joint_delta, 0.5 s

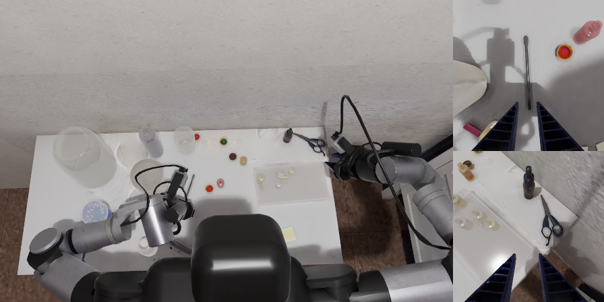R joints -29 -95 42 -102 -117 37 -136, 401 -344 112, 42 43 -80, 72 -70 0, 33. L joints -32 55 -47 -141 34 90 34, 292 136 57, 38 -14 -92, -36 -93 0, 27. Camera 42 -5 1254, 33 -1 -94, -4 -100 0

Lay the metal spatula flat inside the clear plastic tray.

R505500495513487505486501 L507496496500481498488499
